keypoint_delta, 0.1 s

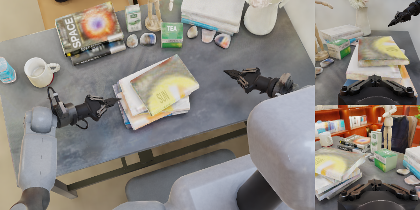R 238 1263 549, -78 40 49, 54 2 84, 0. L -133 1286 453, 82 39 43, 46 0 -89, 0. Camera 1397, 0 95 32, 100 0 0

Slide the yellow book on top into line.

R473514518490491490488491491 L511503503501493504501493504
